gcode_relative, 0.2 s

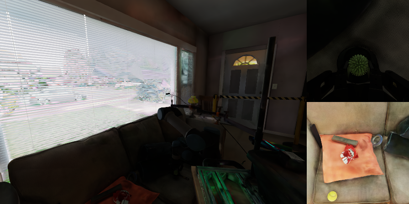R 269 55 63, 0 0 -100, -82 -57 0, 33. Camera -258 950 905, 65 -74 -17, -75 -66 -1

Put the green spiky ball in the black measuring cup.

G91 G1 X0.0 Y-0.5 Z1.6 A0.0 B0.0 C0.0 S0.0
